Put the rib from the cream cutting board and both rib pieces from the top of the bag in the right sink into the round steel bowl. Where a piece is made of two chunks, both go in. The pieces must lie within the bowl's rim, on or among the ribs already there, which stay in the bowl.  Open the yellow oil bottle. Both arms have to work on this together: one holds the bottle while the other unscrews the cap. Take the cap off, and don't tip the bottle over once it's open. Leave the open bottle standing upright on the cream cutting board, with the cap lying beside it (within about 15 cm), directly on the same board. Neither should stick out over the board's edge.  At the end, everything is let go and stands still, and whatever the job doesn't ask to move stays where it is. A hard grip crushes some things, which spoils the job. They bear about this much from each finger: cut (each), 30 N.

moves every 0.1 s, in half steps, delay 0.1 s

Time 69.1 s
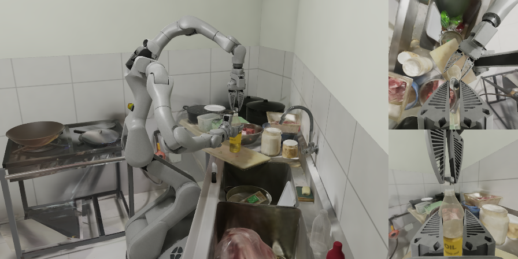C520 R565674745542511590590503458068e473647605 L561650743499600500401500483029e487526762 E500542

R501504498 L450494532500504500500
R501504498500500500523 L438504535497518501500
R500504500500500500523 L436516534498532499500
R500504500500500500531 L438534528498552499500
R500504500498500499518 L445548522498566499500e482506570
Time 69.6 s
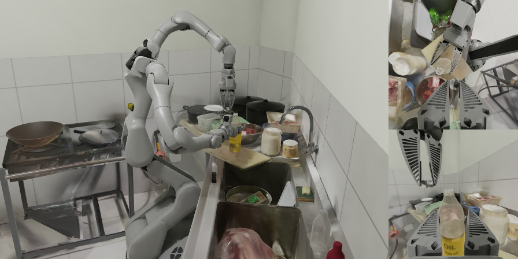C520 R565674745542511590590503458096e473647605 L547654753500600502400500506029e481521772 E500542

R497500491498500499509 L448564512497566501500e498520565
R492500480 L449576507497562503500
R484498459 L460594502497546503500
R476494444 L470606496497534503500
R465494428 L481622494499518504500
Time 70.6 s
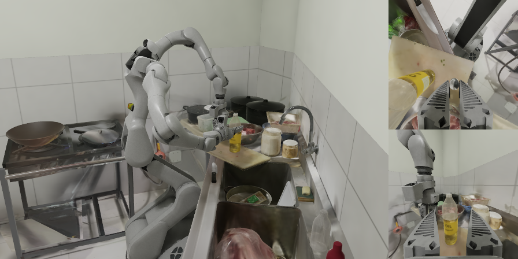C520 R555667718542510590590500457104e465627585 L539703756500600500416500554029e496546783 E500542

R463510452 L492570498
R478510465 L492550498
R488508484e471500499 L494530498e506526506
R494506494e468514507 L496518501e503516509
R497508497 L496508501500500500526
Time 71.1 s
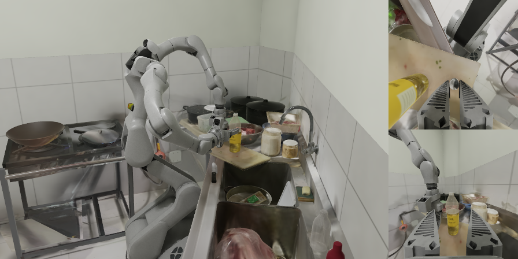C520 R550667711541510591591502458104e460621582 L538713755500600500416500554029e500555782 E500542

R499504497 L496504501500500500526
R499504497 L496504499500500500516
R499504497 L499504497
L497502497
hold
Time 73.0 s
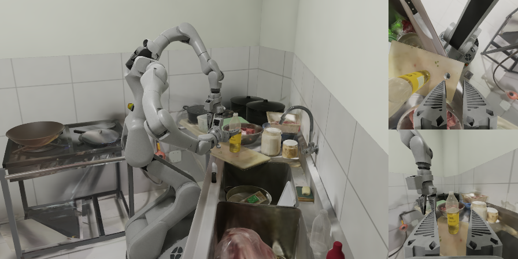C520 R550667711541510590591503458104e458622582 L529685760499600501416499555053e486535790 E500542

L486452517
L491476508
L499490504
hold
hold
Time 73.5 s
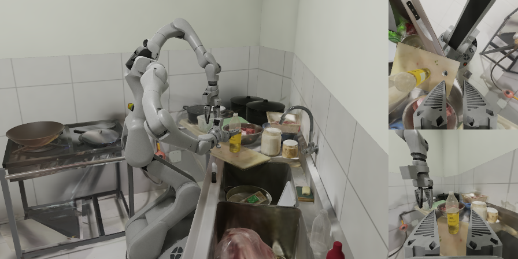C520 R550667711541510590591503458104e458622582 L528679762500600501416500554053e479530794 E500542

hold
hold
hold
hold
hold
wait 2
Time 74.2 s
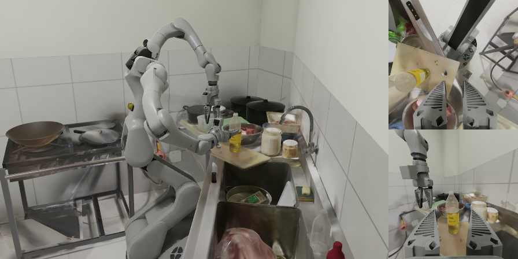C520 R550667711541510590591503458104e458622582 L528679762500600501416500554053e479530794 E500542

hold
hold
hold
hold
hold
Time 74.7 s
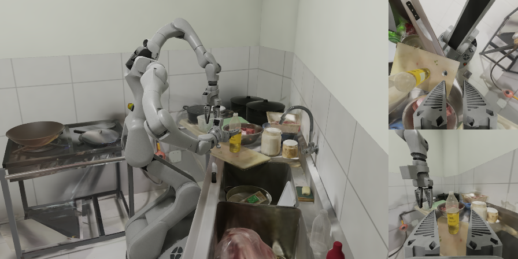C520 R550667711541510590591503458104e458622582 L528679762500600501416500554053e479530794 E500542

hold
hold
hold
hold
hold
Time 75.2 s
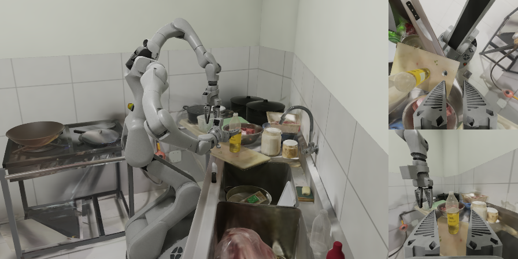C520 R550667711541510590591503458104e458622582 L528679762500600501416500554053e479530794 E500542

done
